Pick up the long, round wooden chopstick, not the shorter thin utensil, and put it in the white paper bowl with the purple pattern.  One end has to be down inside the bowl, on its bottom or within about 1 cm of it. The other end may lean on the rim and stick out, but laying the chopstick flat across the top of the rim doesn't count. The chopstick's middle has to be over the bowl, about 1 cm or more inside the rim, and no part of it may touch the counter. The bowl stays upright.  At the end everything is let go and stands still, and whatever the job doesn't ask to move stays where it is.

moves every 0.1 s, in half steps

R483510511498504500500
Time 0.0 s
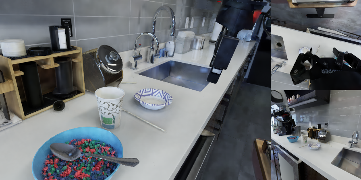C523 R548534352493598516460512409088e664447302

R465522524496506500500
R446532537494510498488
R433540546492516498488
R425544552488518495481
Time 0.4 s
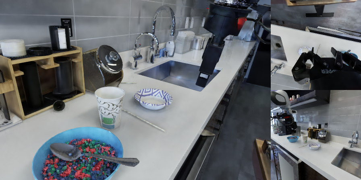C523 R543538355494599515457511410075e656443305

R421546554488520495490
R421550554486522495481
R421552552486522497490
R423554548486522497481
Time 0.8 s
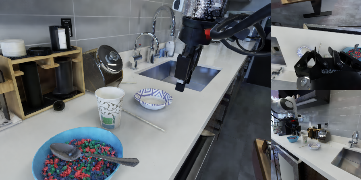C523 R534545362497599510449507414055e639437312

R425556546486522497490
R427560544486522497481
R429562542486522497490
R446546533490516499491
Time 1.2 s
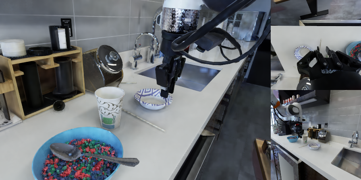C523 R526554367500600505442504419035e624436321

R452544529490514499492
R456540526492512502492
R461536524494512502494
R469526518496510502500
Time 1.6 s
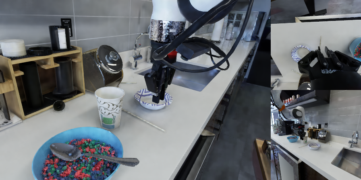C523 R522560370501600501438502421027e616436326

R473524516496508502500
R477522515498506502500
R479520513498506502500
R481518513498506502500
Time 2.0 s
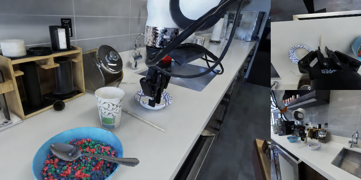C523 R519564371501600500437501422027e611437329

R483518513
R483516515
R483516515
R485512513
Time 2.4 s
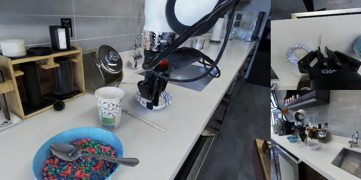C523 R518567372501600500437501423027e609438330

R487508511
R489502509
R491500510
R493498510
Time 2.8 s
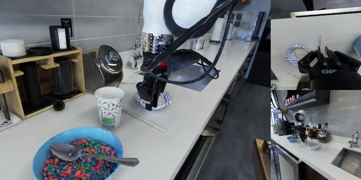C523 R517568372501600500436500423027e607438331

R493498510
R494498508
R496500504
hold
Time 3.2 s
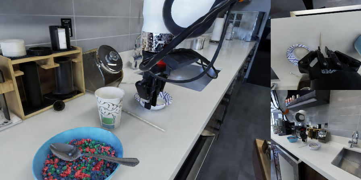C523 R516567373500600500435500424027e607439331

hold
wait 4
R496522504
R494542506
R494544506
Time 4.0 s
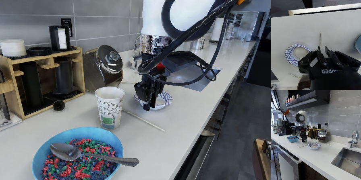C523 R516569373500600500435500424027e606439332

R498552506
R498548506
R498544508
R500530506
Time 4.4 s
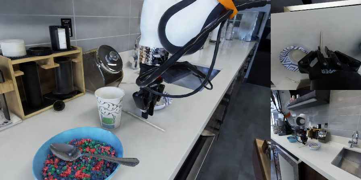C523 R515576373500600499435499424027e601441335

R502526506
R502520506
R502520506
R502514506
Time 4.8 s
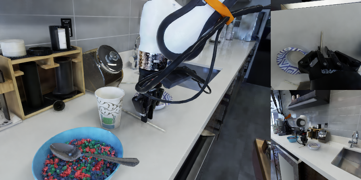C523 R515580374500600498435499424027e599442336

R502514506
R504512506
R504512506
R504512506
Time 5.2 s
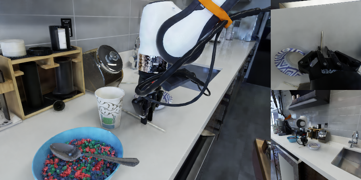C523 R515582374500600498435498424027e598442337

R504512504
R504510504
R504506504504498498473
R504504504504498498473
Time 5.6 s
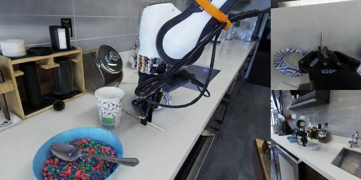C523 R514583374499600498434498424019e597443338

R504506504504498498476
R506506504504498498486
R506506504504498498495
R506506502
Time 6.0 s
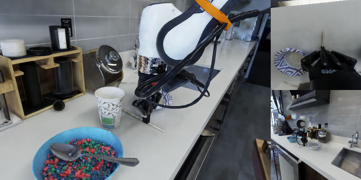C523 R514583374500600499435499424004e597443338

R506506500
R506506500
R504506498
R504506498
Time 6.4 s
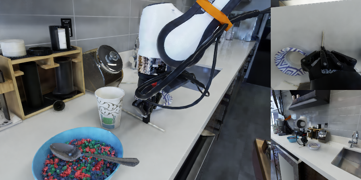C523 R514583375500600500435500424004e597443338

R504504498
R504504498
R504504498
R504504498
R504504498
R504504498
R504504498
R504504498
R504504498
R504504498
R504504498
R504504498
R504504498
R504504498
R506482500
R506460502
R506434508500500502496
R507408512502500504496
R507388522506498508496
R508378529509498511496
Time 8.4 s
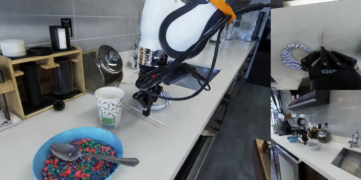C523 R514576378497600503434500425004e601441336

R514384541511496515496
R521394549513496515496
R527410560513496517496
R526422568515496517496
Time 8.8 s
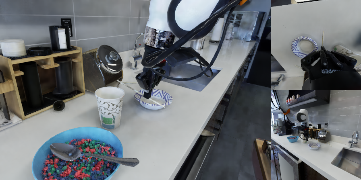C523 R515564386490599509434500425004e609438332

R524438575517496519496
R521448579517496519496
R517460555511496515496
R517466551509496511496
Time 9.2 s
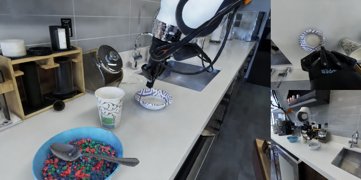C523 R517560397482597516434500425004e612438332

R513470545509496511496
R509470547509496511496
R508472535508496508496
R506476530506496506496
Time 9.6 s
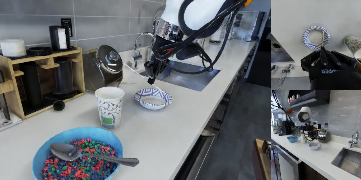C523 R518559403478596519434500425004e612438333

R505478526504496504496
R503480526502496504496
R503482526
R501484526
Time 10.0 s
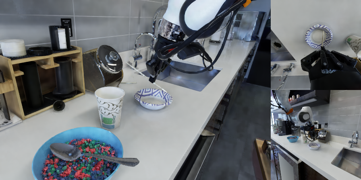C523 R520559406478595520434501425004e613438333

R497484526
R495482526
R491480524
R489480519
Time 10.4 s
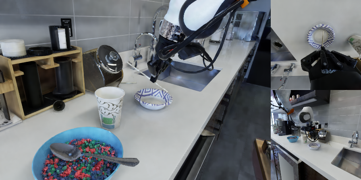C523 R521559409478595520434501425004e612438334

R487478515
R487478511
R487478509
R487478509
R487478509
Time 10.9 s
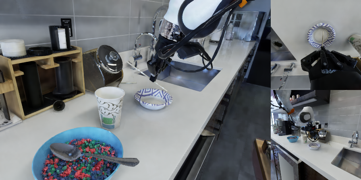C523 R520559409477595520434501425004e612438334

R490482507
R494488504
R498494498
R500498494
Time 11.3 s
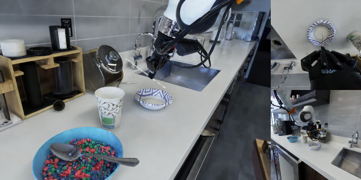C523 R519557411475595521435500424004e612438334

R502500494
R502500494
R502500498
hold
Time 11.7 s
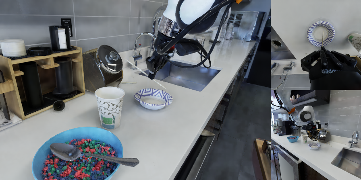C523 R519557411476595520435500424004e611438334

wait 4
R500522500
R498544502
R496566504
R494576508
R492572508
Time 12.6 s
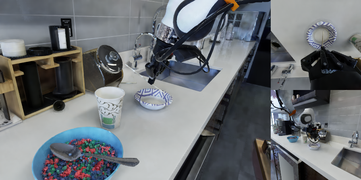C523 R519564411477596519435499424004e608439337

R494564508
R494550506
R494540506
R494532504504498504496
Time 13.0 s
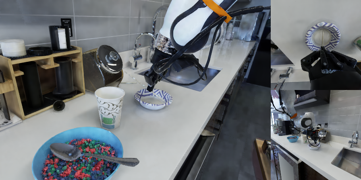C523 R519571411478596519435499424004e604441340

R494526504504498504496
R496524504
R498524504
R498526504
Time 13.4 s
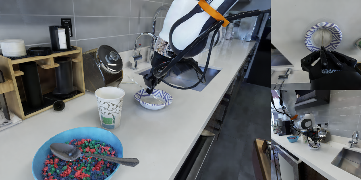C523 R518573411477596519435499424004e602442342

R498526502
R498520502
R498514502
R498510502
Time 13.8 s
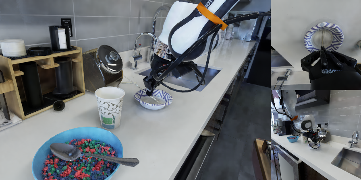C523 R518575411477596519435499424004e601443343

R498506502
R498506502
R500508500
R502506498
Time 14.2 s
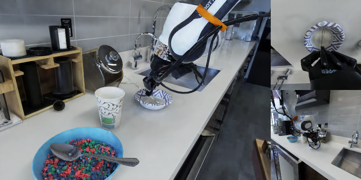C523 R518576412476595520435499424004e600443343

R502504498
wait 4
R502500498
R504500496
R506502494
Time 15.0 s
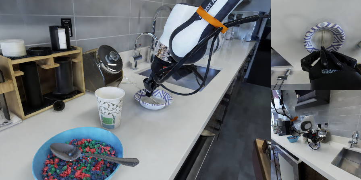C523 R518576412476595520435500424004e600443343

R508502492
R508500492
R506498494
R506498494500500500514
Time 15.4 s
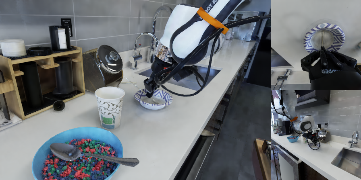C523 R519577411476595520435500424004e600443343

R506498494500500500514
R506498494500500500521
R504494496500500500511
R502476496500500500505
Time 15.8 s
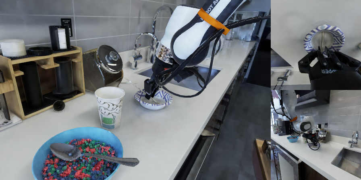C523 R519578411476595520435500424025e600443343

R502460498
R506440494500500500510
R511426491500500498510
R517418485498500496520
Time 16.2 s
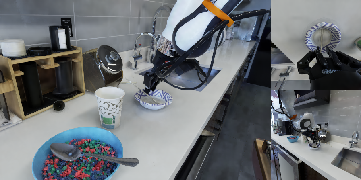C523 R519570411474594521435499424036e605441340

R523414481498500496513
R529418478498500496522
R533424476500500496513
R529448480500500496511
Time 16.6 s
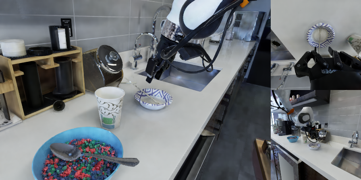C523 R521558409474594520436499423058e613438333

R523472487
R516490493498502494500
R510500497498502494500
R508504500498502494500
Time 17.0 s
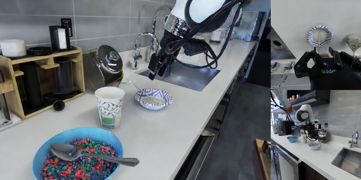C523 R523555407474594520436499423059e617437330

R506502502
R504500504
R502498504
R500496506
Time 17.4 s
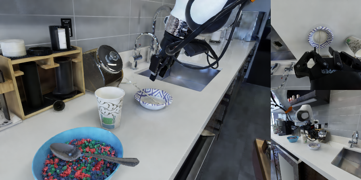C523 R524556407476595520435500424059e617437330

R496496506
R496496504
R494498500
R496500498
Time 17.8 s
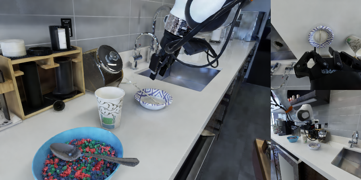C523 R524555408476595520435500424059e617437331

R496502498
hold
hold
hold
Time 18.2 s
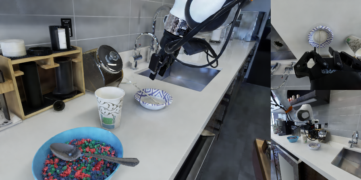C523 R523555407476595520435500424059e617437331

hold
hold
hold
hold
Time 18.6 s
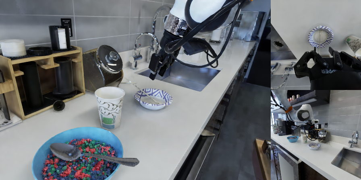C523 R523555407476595520435500424059e617437331

hold
hold
hold
hold
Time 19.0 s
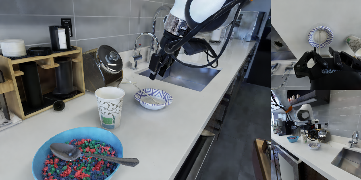C523 R523555407476595520435500424059e617437331

hold
hold
hold
hold
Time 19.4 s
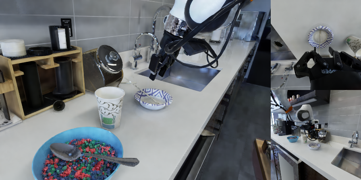C523 R523556407476595520435500424059e616437331

done
